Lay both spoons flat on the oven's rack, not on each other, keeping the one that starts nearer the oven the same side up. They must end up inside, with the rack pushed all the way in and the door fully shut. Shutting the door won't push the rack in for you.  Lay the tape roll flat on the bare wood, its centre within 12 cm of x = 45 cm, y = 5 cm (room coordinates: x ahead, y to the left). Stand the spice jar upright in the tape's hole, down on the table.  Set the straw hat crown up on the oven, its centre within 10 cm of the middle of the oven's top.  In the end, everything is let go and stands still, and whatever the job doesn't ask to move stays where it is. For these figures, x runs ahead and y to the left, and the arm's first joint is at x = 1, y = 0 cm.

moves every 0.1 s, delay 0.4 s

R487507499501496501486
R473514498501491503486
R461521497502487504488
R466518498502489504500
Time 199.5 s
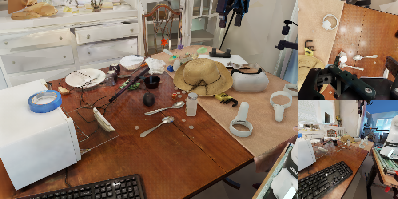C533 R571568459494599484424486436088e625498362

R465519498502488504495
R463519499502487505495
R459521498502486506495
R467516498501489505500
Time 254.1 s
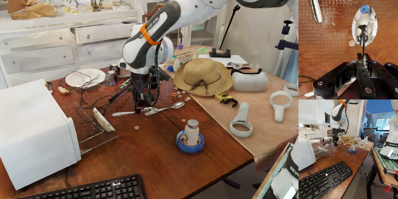C533 R489652456490598485526488404009e568520402

R455481506494520503491
R453481506493522503491
R461482506494518503491
R456481505494519503491
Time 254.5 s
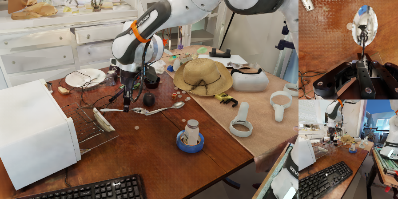C533 R477650455486597482504482402009e564523402

R452481504493521503491
R446480502492525503491
R443481500492527503491
R442484498492527503491
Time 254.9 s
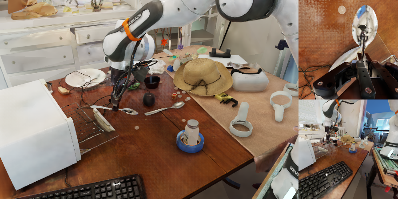C533 R468648454482596480489477403009e561527403

R442487497492527503491
R442490496492528503491
R442492496492528504491
R442493496492528504491
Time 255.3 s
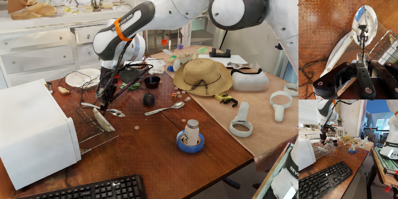C533 R455647452476595478466471411009e556532403

R444494497493527504491
R455492501495521504491
R460494503496518504491
R465494505496516504491
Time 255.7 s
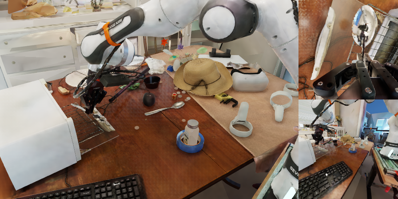C533 R443647448471593477447465423009e552538402

R467495506497515504491
R474492508498512504491
R479494509499508504491
R484494509499506504491
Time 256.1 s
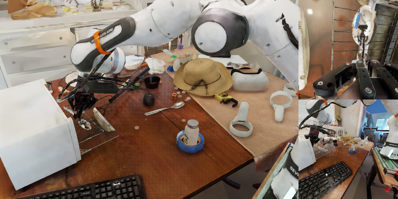C533 R431650443466591478431460439009e547545400

R486494510500504504491
R487494510500504504491
R487492510500504504491
R488492510500503504491
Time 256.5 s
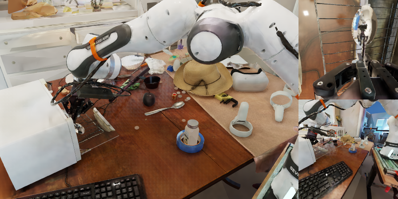C533 R426654442464591480426459446009e544549399

R489495510500503504491
R489498510500503504491
R490498509500503503491
R490498509500503503491
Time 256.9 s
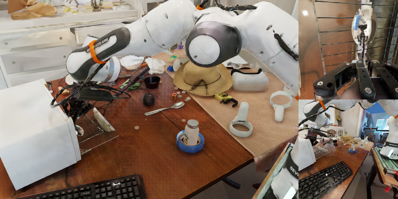C533 R426656442464591480426459447009e544551400

R491498509500503503491
R492498510500503503491
R492498510500503503491
R492498510500503503491
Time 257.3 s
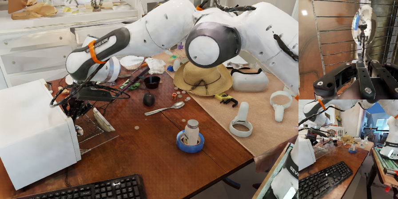C533 R425656442463591480426458447009e544551400

R492498510500503503491
R492498510500503503491
R492498510500503503491
R492498510500503503491
R492498510500503503491
R492498510500503503491
R492498510500503503491
R494498507500503503491
R496498505500503503491
R497498504500503503491
R498498503500503503491
R499498504500503503514
R499498504500503502513
R500498505500502502513
R502500506
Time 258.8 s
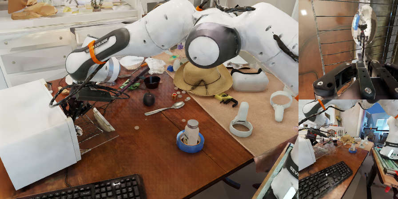C533 R424656442463590480426458447009e543552399

R504501507
R504501507
R504501507
R504501507
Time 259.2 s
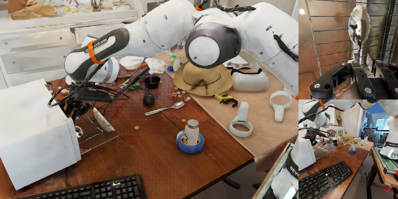C533 R423655441461590480426457448023e543551399

R504501507
R504501507
R504501507
R516483514501500501500
R528466521501499501500
R541464526504492500500
R550462526505486500500
R544466519504486500500
R546470514505483499500
R547474513506481499500
R539477509505484499500
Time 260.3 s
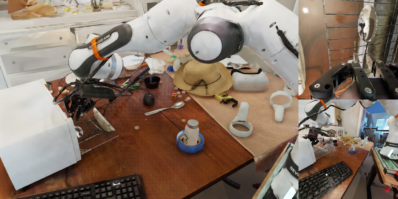C533 R429653446463591481428459444023e545548400

R541477511505482499500
R545477514506480499500
R537478512505484500500
R540478515505483500500
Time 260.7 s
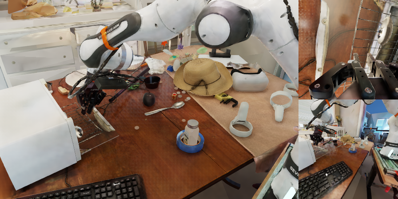C533 R439650451467592480436463433023e550541402

R543479516506481500500
R536480513505484500500
R539481516506482500500
R542482518506480500500
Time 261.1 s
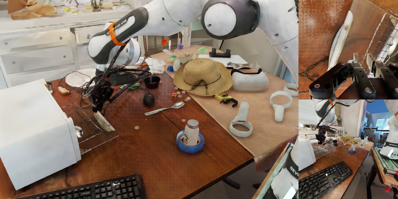C533 R451649454473594480449469420023e554536403

R535482515505483500500
R538483518506483500500
R540483520507481499500
R533483517506484500500
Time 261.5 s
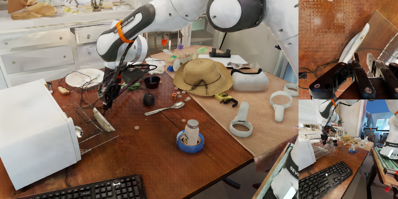C533 R461649459478596482463474411023e557532404

R536483519506483500500
R538484521506481500500
R532484518506484500500
R535484520506483501500
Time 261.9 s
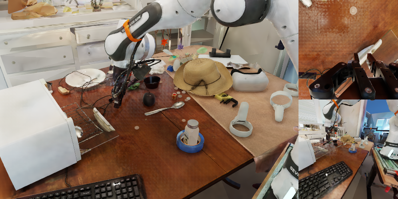C533 R471650464483597484479480404023e560530406

R538485521507481501500
R531484518507484501500
R534486521507484501500
R536487522508482501500
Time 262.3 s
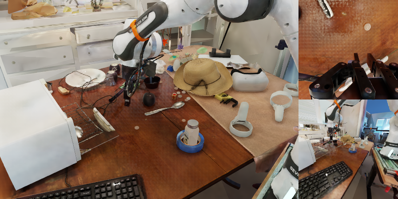C533 R480651469488598486495485401023e563528407

R533487521507484501500
R536491523507485502500
R537494523507486502500
R540498525507486502500
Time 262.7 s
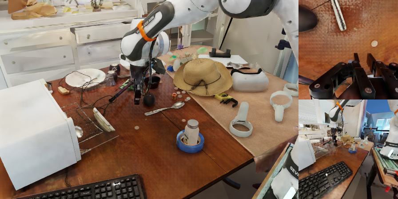C533 R489652473491599488509489401023e566526408

R541502524506488502500
R540505524505490502500
R536506522504492502500
R525501518504494502500
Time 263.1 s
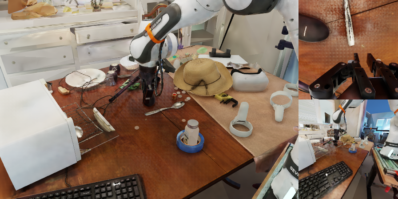C533 R499655479494599492524494403023e568525409

R519502517503496502500
R513502516503497503500
R511502516503498503500
R510502516503499503500
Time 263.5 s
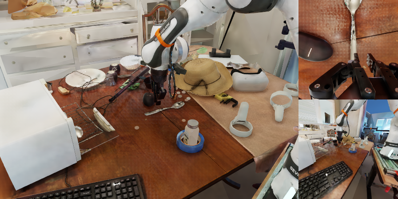C533 R513661485495600494534496406023e571525412

R508500514502499503500
R505498513502499503500
R503496513502499503500
R502495512502500503500
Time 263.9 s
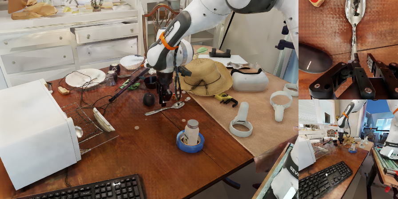C533 R518664487496600495536497407023e572525414

R502495512502500504500
R502495513503500504500
R500494512503500504500
R498492510502500504500
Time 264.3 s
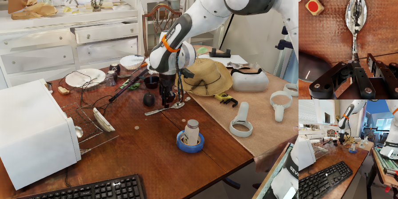C533 R522668488497600495537496407023e573527416

R496490509502499504500
R495489509502499504500
R495489509502500504500
R495489509502500504500
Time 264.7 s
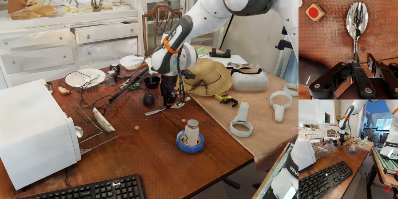C533 R524669489497600496536497407023e573527416

R496489507501500503500
R497490504
R497491502
R498494500
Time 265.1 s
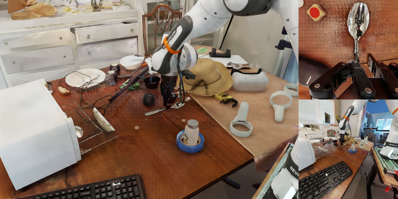C533 R524669490496600496537498407023e573528417

R499498498
R500500497
R501502497
R502502497
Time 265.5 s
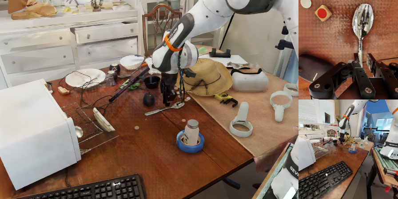C533 R523667492493600498537500407023e574527417

R502502498
R501501499
hold
hold
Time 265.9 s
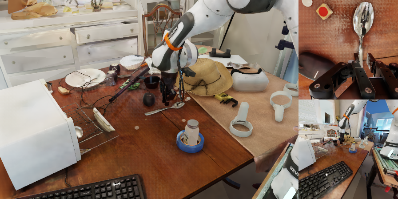C533 R522666492493600498537500407023e575526417

hold
hold
R500507500500498500500
R500513500500496500500
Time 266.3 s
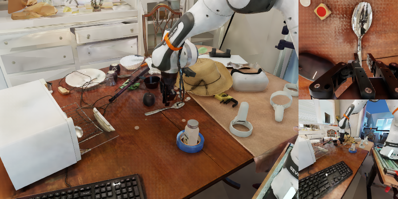C533 R522666491493600497537500407023e575526417

R500517499500495500500
R499518500501495500500
R498514502501496500500
R497513504
R496512505
R495513506
R495513507
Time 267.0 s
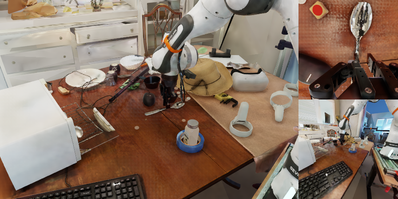C533 R523669490494600495541498409023e574528417

R495513507
R495511508
R495509507
R495509507
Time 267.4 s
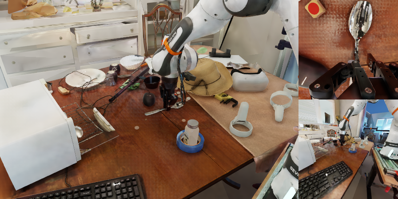C533 R524672489495600495542497409023e573529418

R495509507
R495509507
R495509507
R496509506
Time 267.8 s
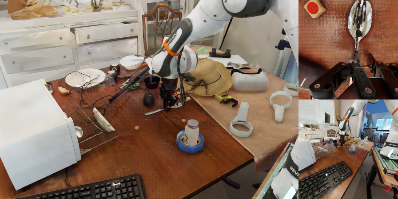C533 R524673489495600495542498409023e573529418

R497509505
R498508503
R500508501
R500508501
R500508501
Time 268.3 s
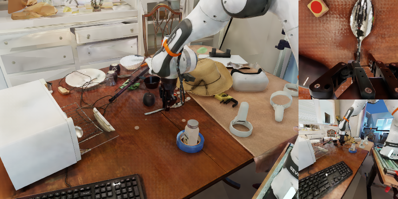C533 R523673491494600496542499409023e573530419

R500508501
R500508501
R500508501
R500508501
R500508501
R500508501
R500508501
R500501501500501500505
R500495501500501500505
R500492502500504500510
R500488504501506500506
R499491503501506500500
R500495502501505500500
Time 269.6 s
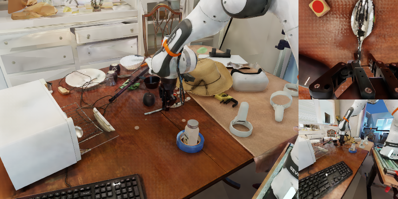C533 R522673491494600496542499409026e573530419

R500497501500504500500
R500500501500503500500
R500502501500503500500
R499502502501503500500
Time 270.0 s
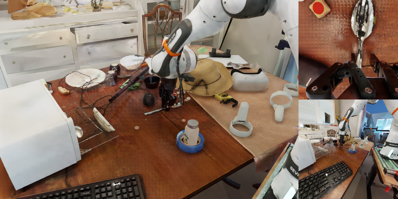C533 R522673491493600496541499409034e573530419

R498502502501503500500
R497501502501503500500
R498501501500503500500
R498501501500503500500
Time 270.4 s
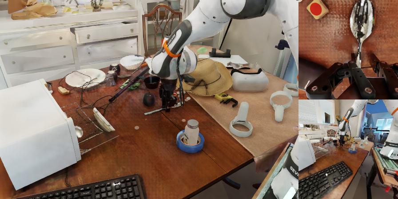C533 R523674491494600496540499408034e573531420

R498501501500503500500
R498501501500503500500
R498501500500503500500
hold
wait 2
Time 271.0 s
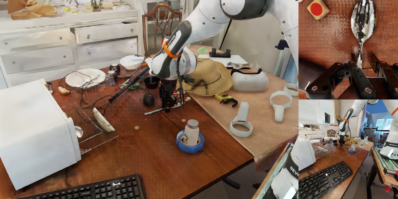C533 R522675491494600497540499408034e573531420

hold
hold
R499501500500500500466
R499501500500500500466
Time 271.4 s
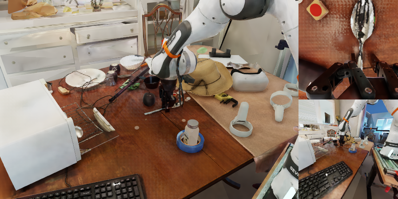C533 R522675492493600497538499407034e573531420

R500501499500500500470
R502502496500500499479
R503502495499500499489
R503502495499499499491
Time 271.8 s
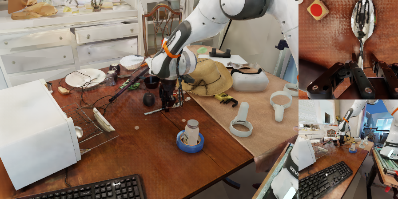C533 R522675492493600497538500407026e573531420

R503502495499499499491
R503502495499499499491
R503502495
R503502495
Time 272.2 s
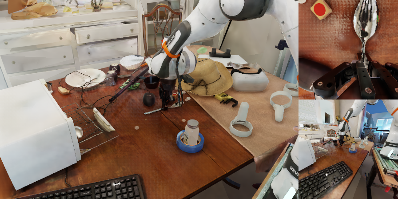C533 R521674493493600498537501407010e572532420

R503502495
R503502495
R503502495
R503502495
R503502495
R503502495
R503502495
R503502495
R503502495
R503502495
R503502495
R503502495
R503502495
R503502495
R503502495
R503478495
R502454495
R490436488499505499491
R479420485500510500491
R483432486501509499491
R480447482501511499491
R480464480500514499491
R477474479500516498491
R472476478500517498491
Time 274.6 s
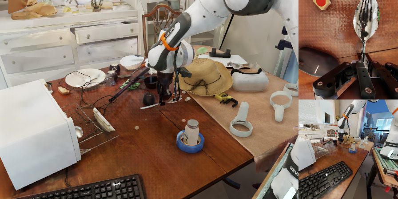C533 R516664490492600496532499405010e573527416

R468475479501518499491
R466472481501518499491
R465471483501518499491
R464471484501519499491
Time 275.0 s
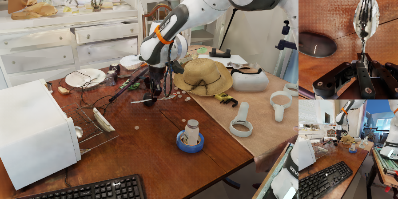C533 R508656485492600497521498402010e572523411

R465472486500519499491
R464473486500519499491
R463475487501519499491
R462477488501518499491
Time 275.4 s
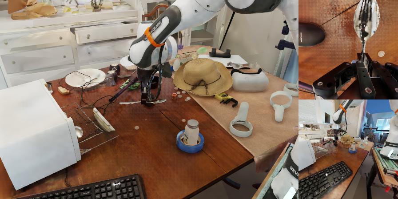C533 R495654475492600498500498400010e567523406

R461479488501518499491
R460480488501519499491
R461480489501519499491
R459482490501519499491
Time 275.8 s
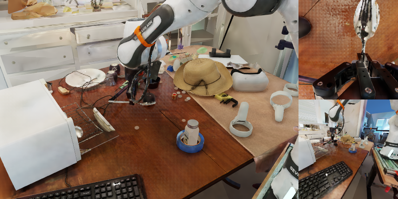C533 R483650468492600499481497402010e564523401

R458483490501519499491
R461485492501518499491
R459488493501518499491
R458491493501518500491
